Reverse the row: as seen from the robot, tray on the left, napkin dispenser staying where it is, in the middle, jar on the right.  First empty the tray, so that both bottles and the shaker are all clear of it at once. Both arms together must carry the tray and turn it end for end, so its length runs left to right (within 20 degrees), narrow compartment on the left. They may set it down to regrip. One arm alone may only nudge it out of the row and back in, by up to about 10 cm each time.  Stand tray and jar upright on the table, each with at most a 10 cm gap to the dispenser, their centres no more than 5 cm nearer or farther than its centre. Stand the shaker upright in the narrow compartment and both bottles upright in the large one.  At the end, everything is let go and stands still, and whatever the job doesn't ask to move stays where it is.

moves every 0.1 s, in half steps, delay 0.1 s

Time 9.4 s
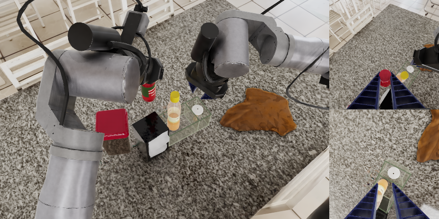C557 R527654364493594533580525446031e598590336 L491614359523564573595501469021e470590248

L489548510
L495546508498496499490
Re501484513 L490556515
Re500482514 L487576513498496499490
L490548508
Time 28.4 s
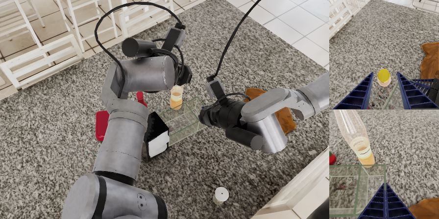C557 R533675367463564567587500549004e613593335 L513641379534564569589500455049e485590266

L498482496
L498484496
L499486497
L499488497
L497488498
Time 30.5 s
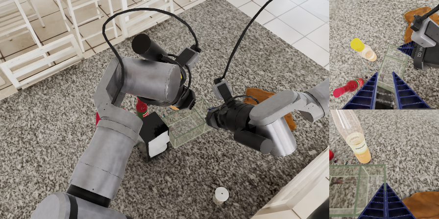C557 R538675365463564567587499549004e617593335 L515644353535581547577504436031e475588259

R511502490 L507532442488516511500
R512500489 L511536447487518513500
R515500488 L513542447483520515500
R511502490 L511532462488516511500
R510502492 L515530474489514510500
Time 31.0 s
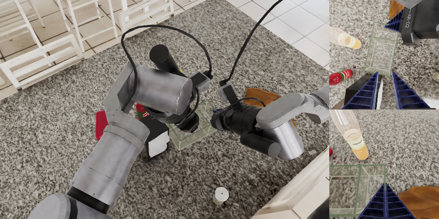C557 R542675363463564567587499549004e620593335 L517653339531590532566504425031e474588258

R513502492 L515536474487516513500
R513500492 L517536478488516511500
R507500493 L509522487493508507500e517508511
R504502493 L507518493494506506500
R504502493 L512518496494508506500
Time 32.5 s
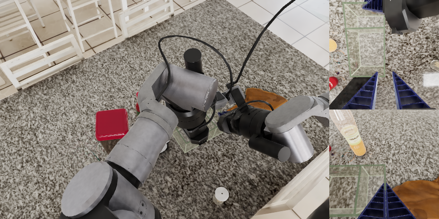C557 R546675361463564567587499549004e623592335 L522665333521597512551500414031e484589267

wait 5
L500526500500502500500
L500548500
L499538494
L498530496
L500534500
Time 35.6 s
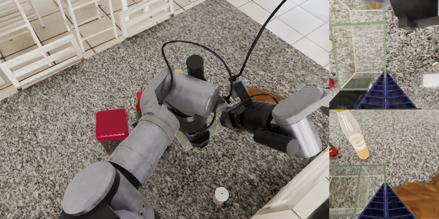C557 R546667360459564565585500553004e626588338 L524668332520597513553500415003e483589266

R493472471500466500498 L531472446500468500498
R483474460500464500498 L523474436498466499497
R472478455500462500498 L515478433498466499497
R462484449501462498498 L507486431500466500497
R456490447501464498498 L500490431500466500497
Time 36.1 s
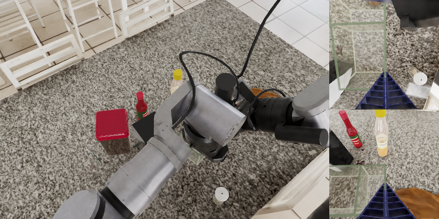C557 R542661353443564551567500574004e632580341 L529662319516597518575500434003e480593258

R472496465500478500498e498502499 L501496455500482500497
R470502466500480500498e495508497 L496500459500484500498
R457504455500474500498 L492504447500474500498
R464504460500478500498 L493504452498478499498
R463508462498478499498 L492508457498480499498
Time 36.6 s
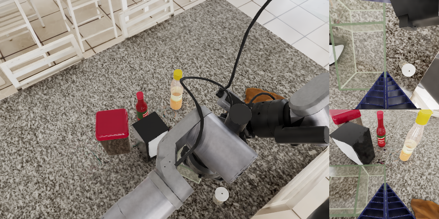C557 R531660341431564534544499590004e629579343 L527661305511597522590500456003e477597246

R450512456500472500498 L486510452499474502498
R457512460500476500498 L489510455499478502498e487500468
R460516459500476500498 L490516457498478499498e487498468
R452520457500474500498e465514499 L486520460500474500498
R459520461500476500498e467514495 L489520462498478499498
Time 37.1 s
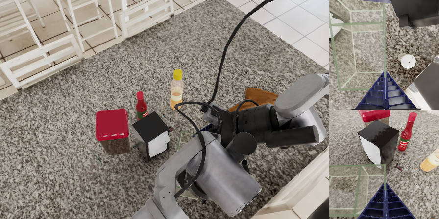C557 R520663331425564518523500597004e621580344 L524664295506597524597500477003e475599237

R457524463500476500498 L489524466497478501498
R450530463500472500498 L487530468499472502498
R460528467500476500498 L491528470498478499498
R470532476501482498498 L494530480498482499498
R473538480501482498498 L495538485500482500498
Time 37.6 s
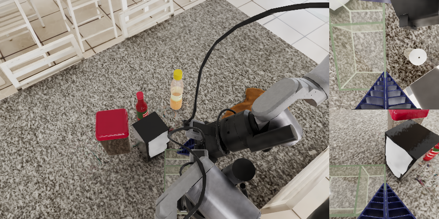C557 R509669322423564501501500600004e611582343 L521670288500597525600500499003e476601228

R484536487501488498498 L499536490500488500498e505506492
R498530496 L503530492e502502501
R500518500 L502518497
R500510500 L501508496
R500502500500502500522 L499502497497502501522
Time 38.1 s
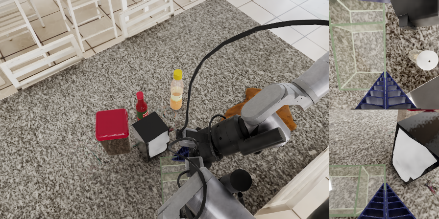C557 R506675320423564496494499600004e607584342 L521676287499597525600500506003e477602226

R502502501500502500522 L502502497497502501522
R501486498498500499515 L501488498499500502515
R503474495 L499474497
R500450500e510472518 L503448499
R502436497e512464522 L500434500
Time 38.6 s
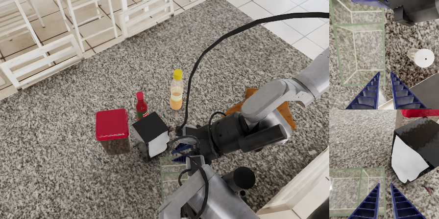C557 R506671320424565496495500600024e607582343 L521672286498597524600500506023e477602227

R498454499 L501456503
R499486497 L499486502
hold
hold
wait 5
R516502520500500500507 L491496511500492500540
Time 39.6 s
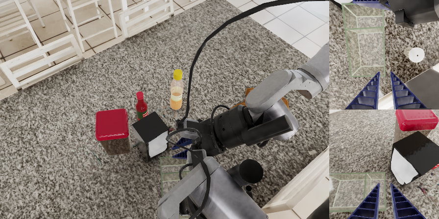C557 R506664320424564496495500600024e609578346 L521665286498597524600500505023e475601229

R530502541500500500507 L483490522502482501540
R552498541 L470482538503472502540
R564490527 L466478545503468502540e499492535
R545490508 L475484534503478502535e491488532
R539488485 L478486531502482504519
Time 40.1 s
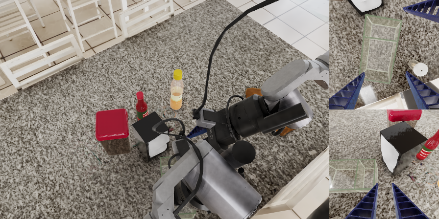C557 R517664328424565496495500600030e619574347 L515661293492596525597501525091e475600233

R547484464 L472486532501476503505
R558486459 L468482539503474502500
R552490453 L466482537503476502500e486478536
R548496448e555520474 L469482537502476501500e483472541
R549498444e556524470 L462480540502476504500
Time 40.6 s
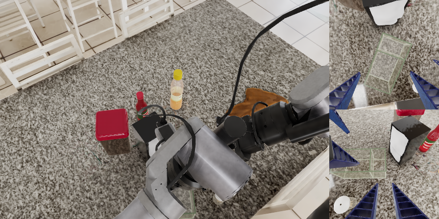C557 R530661319424565496494499600030e631574345 L508657302485596524589502545102e474597240

R530498465 L477488524501484503500
R529508466 L481490526502484501500
R538514460 L472486532502478501500e486470536
R549522446 L465482539502474504500e482460543
R529512466 L474488526502486504500
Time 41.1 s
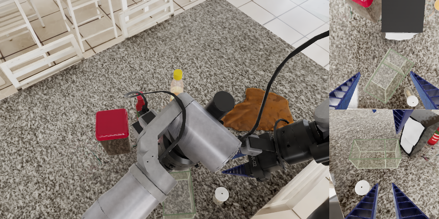C557 R540663308424564496494499600030e641579338 L500653309479595522579503561102e472593247

R509504489 L473490527501482503500
L459484540501472503500e495470537
L466484537503476502500e490464534
L462484537502476504500
L457486541502468504500
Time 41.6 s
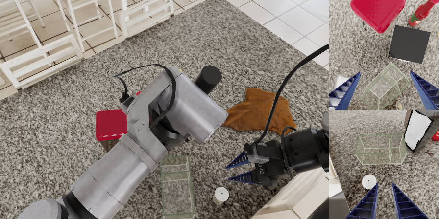C557 R543664305424565496494500600030e643580336 L492649318472594519565504576102e471585256

L469488532503476502500
L469490530501476503500e499466531
L460488539501468503500e502458542
L445486548503462507500
L454494541504462505500
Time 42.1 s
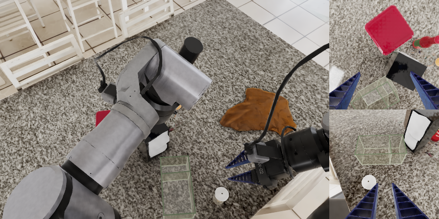C557 R543664305424564496495500600030e643580336 L482646327465593512542504591102e472579264

L459498538505462503500
L465500532503464502500e521474538
L478502519501478503500e513474528
L477504516501480506500
L481510514501476503500
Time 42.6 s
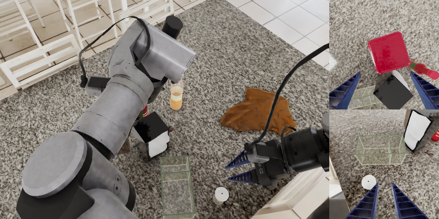C557 R543664305424564496495500600030e643580336 L473645335460592504514502599102e477574272

L482508512502478501500
L488504511502486501500
L492506509502488501500
L493506507502488501500e512486515
L492508505502486501500e512484515
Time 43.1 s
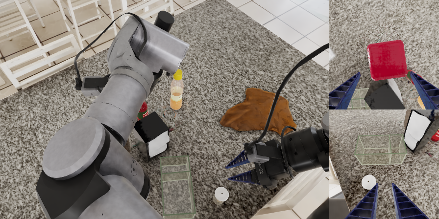C557 R543664305424564496495500600030e643580336 L469647338459591499500501600102e481574276

L487506506501488503500
L492508505499488502500
L494508506501488503500
L496506502502492501500
hold
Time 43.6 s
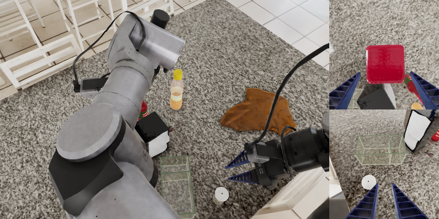C557 R543664305424564496495500600030e643580336 L467648339458591495488500599102e485571279

hold
hold
L490524501
L481546500
L480546494
L484536495
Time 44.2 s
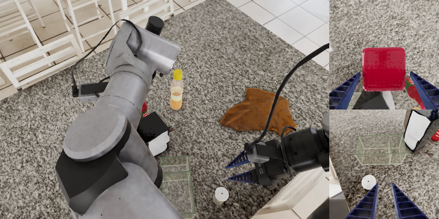C557 R543664305424564496495500600030e643580336 L465653340458591496487499599102e486573280

L492520497499500502475
L498510496497500501475
L500502500500500500486
L500500500500500500487
L501490498500500500487
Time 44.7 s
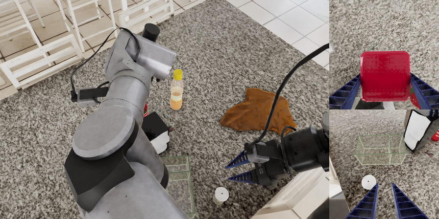C557 R543664305424564496495500600030e643580336 L463657339458591495487500599091e488574280

L501478498500500500487
L499458502
L499446504
L501462506
L502486504
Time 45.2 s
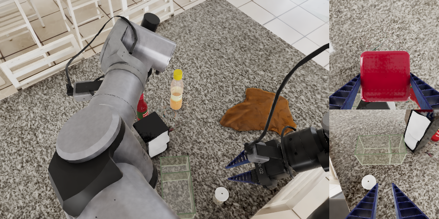C557 R543664305424564496495500600030e643580336 L463649339458590494487500599091e485571279

hold
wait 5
L499476504500504500490
L498452506500506500490
L501418513500510500490
L506398513500514500490
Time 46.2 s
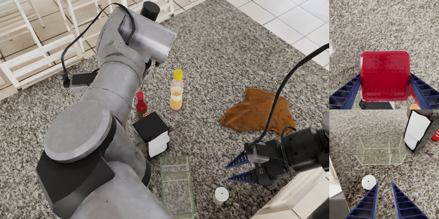C557 R543664305424564496495500600030e643580336 L463642339458591495490500599091e482568279

L513386520503518499490
L520388520502520501490
L532394524502522501490
L541398525500526500490e501430510
L558412524500532500490e506432509
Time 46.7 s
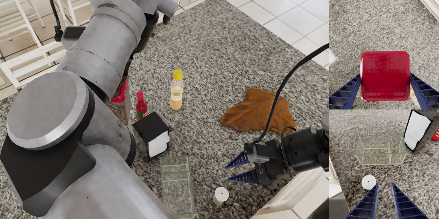C557 R543664305424564496495500600030e643580336 L469614343458591502507501600091e480555280

L568424528502536504490
L576460523502534501490
L575486520500532500490
L562500514500526500490e514478507
L561512513500524500490e511478505
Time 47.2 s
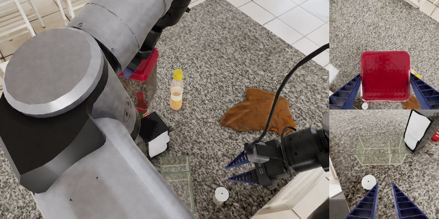C557 R543664305424564496495500600030e643580336 L486602349461591515535500594091e483546283

L554524512501526503490
L560532511499526502490
L558542507500526500490
L555550507500524500490e510506507
L554556504497524501490e514506507
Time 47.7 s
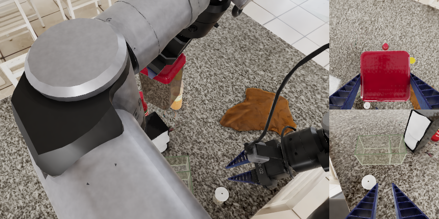C557 R543664305424564496495500600030e643580336 L501609352465591524555499584091e486546285

L533532505499516502490
L528538501500514500490
L532554502500518500490
L542568498497522501490
L527544499499514502490
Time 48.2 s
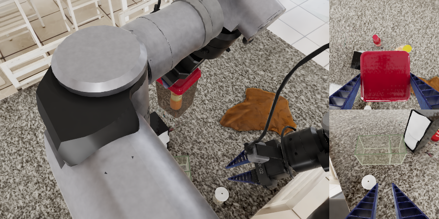C557 R543664305424564496495500600030e643580336 L510621353469591529568499574091e488549286

L521546497500514500490
L522560500500518500490
L528574494497520501490
L519548496498512499490
L512548496500510500490
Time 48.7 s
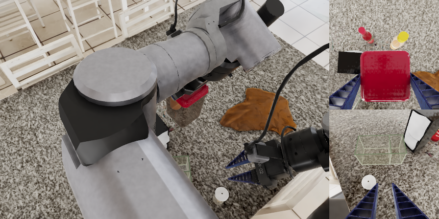C557 R543664305424564496495500600030e643580336 L516634353473591533577500563091e489557286

L511562498500514500490
L514578490497518501490
L506550494499512502490
L503550492500508500490
L504564498500510500490
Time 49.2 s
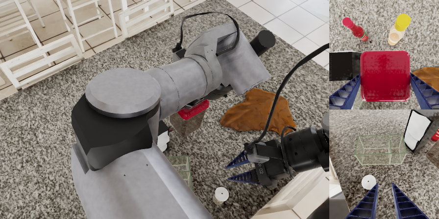C557 R543664305424564496495500600030e643580336 L518647352477590536584500554091e490563285

L501550491497508501490
L501528496
L499522502
L499520497
L501510498
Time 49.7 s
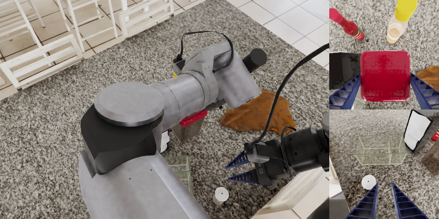C557 R543664305424564496495500600030e643580336 L518656352479590537586500551091e491568284

L503504499500500500514
L503502499500500500513
L501494498500500500510
L502486497
L502466497
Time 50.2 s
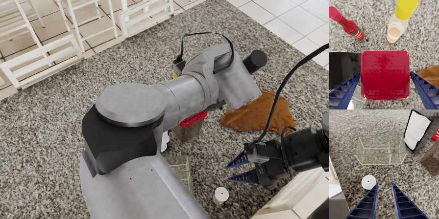C557 R543664305424564496495500600030e643580336 L519656351478591537586500551103e490568284

L504448498
L507436497
L506434494e487478498
L504458498e492492497
L504488501
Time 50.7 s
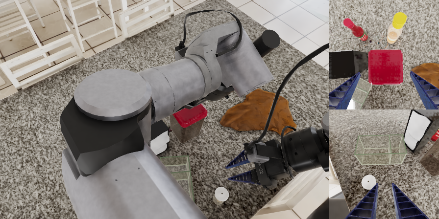C557 R543664305424564496495500600030e643580336 L519643350478590537586500551103e487562284

hold
hold
hold
R489508488502500494500 L483500482496508499460
R476518477500500488500 L467498466492518497460
R461510460499498487500 L457502453492518497460
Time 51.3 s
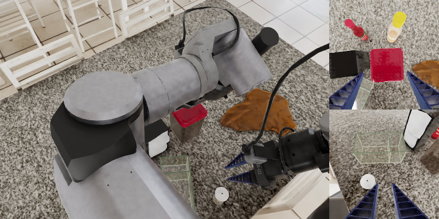C557 R543665305425566497496499600030e642581336 L519642349479591536587500549090e486562283

R459506461502498487500 L462508444492518497460
R456502454502498487500 L464512438492520497472
R474500471501498491500 L477510461495512497488
R473496473501498491500 L482516462495512497500e471514467
R465496465502500487500 L476524449494516498500e465516455
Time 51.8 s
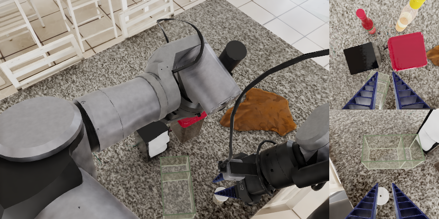C557 R533668296434575497495500600030e623589338 L508644336487594533594501533031e471560272

R450488456500498488500e423528483 L467530438492514497500
R469492478500498493500e458518487 L485518461497510498500
R468490476500500493500 L484526463496510499500
R460492469500500488500 L483540456494516498500
R450486463501498491500 L476548449492514497500
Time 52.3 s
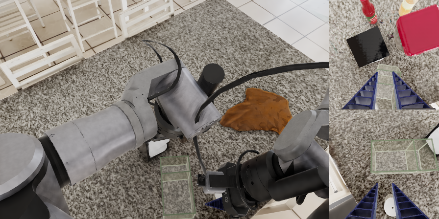C557 R525666288443582497495500600030e608593335 L503650325492595530598501521031e464563263

R469492482503500492500 L487532465494510498500
R475498486500500493500 L494528477496508499500
R476502489501500491500 L497532483497508498500
R476500489502498494500 L493534481496506499500
R480498490501498496500 L490528486497506501500
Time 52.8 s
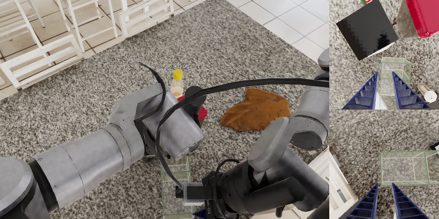C557 R518666283450586497495500600030e595594331 L500659318497596526599500512031e462565258

R487500494501500496500 L495522490e499516487
R487500494501500496500 L495518490498502499500e499516490
R489500495 L497514493498502499500
R489498495 L496510495
R492500495501500498500 L496512495498502499500
